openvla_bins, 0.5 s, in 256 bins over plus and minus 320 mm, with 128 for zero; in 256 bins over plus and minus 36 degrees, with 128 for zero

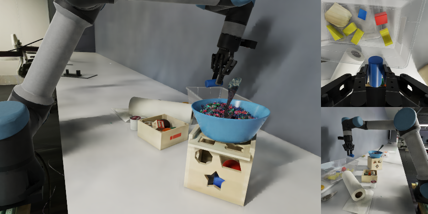R 209 -105 792, -23 92 32, 27 38 -88, 26. Camera 350, 5 -95 -31

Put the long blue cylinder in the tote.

133 152 142 119 160 123 11
